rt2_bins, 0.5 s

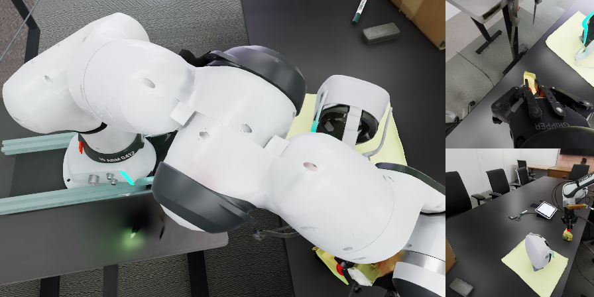R 475 -292 110, -37 41 -83, 75 66 -1, 16. Camera 178 -414 955, 6 45 -89, 99 -13 1

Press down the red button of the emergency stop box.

0 134 117 126 128 129 129 255
